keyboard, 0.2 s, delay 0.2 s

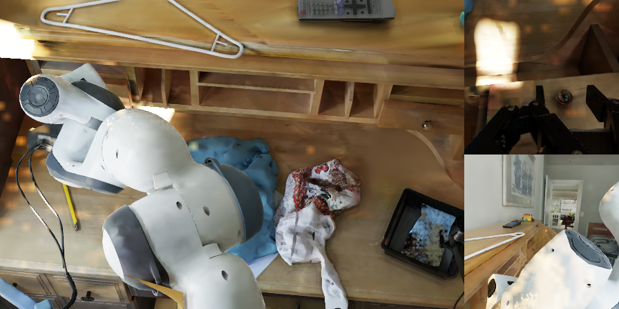R -330 1138 889, -1 82 57, -99 -9 11, 46. Camera 1352, 0 83 56, 100 0 0

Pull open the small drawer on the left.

> f3 w4 x1
